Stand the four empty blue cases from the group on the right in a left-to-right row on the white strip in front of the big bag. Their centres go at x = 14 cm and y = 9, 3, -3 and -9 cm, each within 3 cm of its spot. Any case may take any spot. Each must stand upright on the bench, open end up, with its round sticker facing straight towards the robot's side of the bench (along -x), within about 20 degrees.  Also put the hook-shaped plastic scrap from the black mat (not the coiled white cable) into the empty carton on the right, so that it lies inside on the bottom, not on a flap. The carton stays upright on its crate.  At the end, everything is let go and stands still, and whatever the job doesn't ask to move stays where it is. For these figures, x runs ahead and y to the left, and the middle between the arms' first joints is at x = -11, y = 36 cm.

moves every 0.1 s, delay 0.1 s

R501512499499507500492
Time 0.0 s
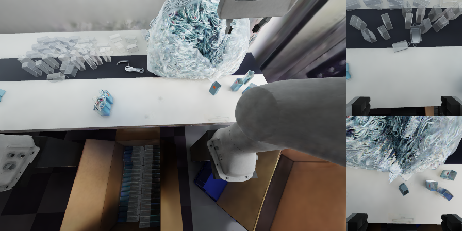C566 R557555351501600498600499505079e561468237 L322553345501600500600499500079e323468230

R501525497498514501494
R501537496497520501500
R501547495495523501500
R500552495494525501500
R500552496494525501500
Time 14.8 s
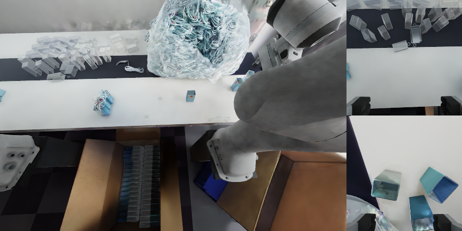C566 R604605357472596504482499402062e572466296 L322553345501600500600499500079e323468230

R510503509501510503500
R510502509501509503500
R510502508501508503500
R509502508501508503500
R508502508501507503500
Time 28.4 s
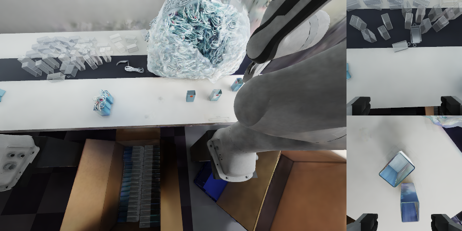C566 R599606344523595479570499571057e568464290 L322553345501600500600499500079e323468230

R507501500499496501500
R505500500500497501500
R505500499500497501500
R505499499500497501500
R505499498
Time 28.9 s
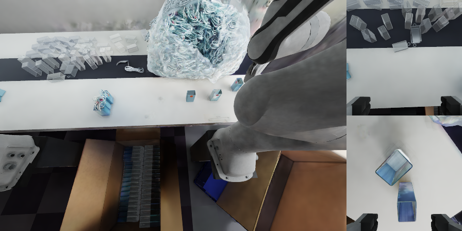C566 R600606345524595479569499573057e569464290 L322553345501600500600499500079e323468230

R504499499
R502499499
hold
hold
hold
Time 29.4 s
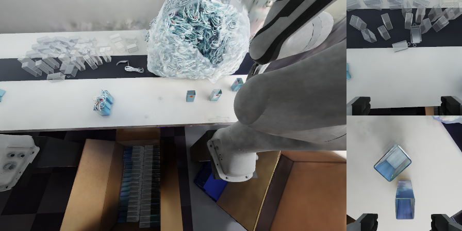C566 R601606344523595479567500574057e569464290 L322553345501600500600499500079e323468230

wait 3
R503513497
R507525494
R509533492
R509538490
R508534492499503500500
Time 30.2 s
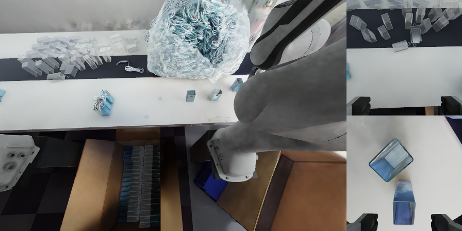C566 R603611343524595481565499576057e571466294 L322553345501600500600499500079e323468230

R508527496499503500500
R508520499499503499500
R507515501500503499500
R506509502500503498500
R505506502500503498500
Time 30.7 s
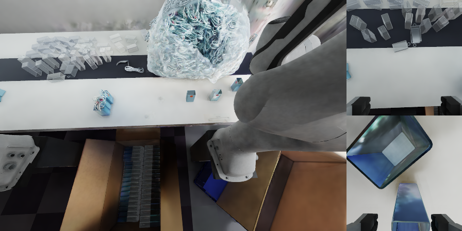C566 R604619341522595479565501576057e574470304 L322553345501600500600499500079e323468230

R504503502501503498495
R504502502501503498495
R503502501501503499495
R503502501500503499494
R502502501500503499495
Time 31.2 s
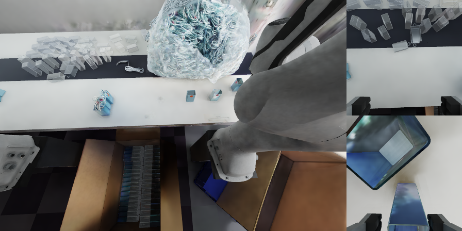C566 R605620341523595479566501576048e575470305 L322553345501600500600499500079e323468230

R501502501500502499494
R500502501500501499494
R499501501500500500494
R499501501500500500494
R499500500500500500494
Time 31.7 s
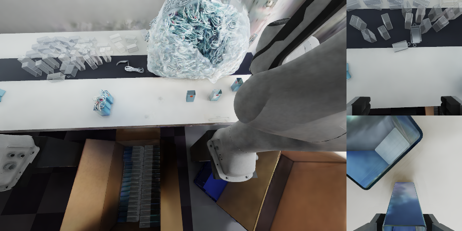C566 R605621341523595479567500574030e575471306 L322553345501600500600499500079e323468230

R499500500500500500495
R500500500500500500494
R500500500500500500495
R500500500500500500495
R500482500500500500507
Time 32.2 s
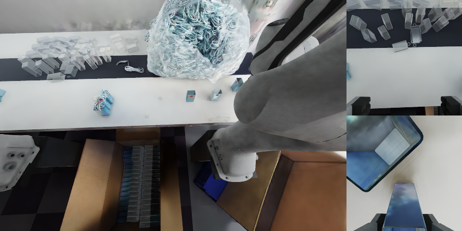C566 R605621341523595479567500574029e574470305 L322553345501600500600499500079e323468230

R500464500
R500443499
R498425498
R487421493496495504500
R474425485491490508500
